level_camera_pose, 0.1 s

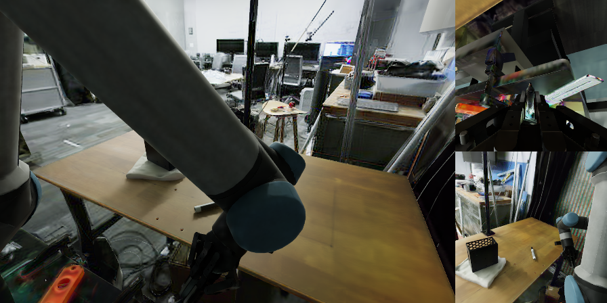R -58 398 248, -58 71 -39, 57 1 -82, 10. Camera 425, 1 44 90, 100 -1 0
R486600312442571461557501418010

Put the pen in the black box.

R486589320446576463558501418000
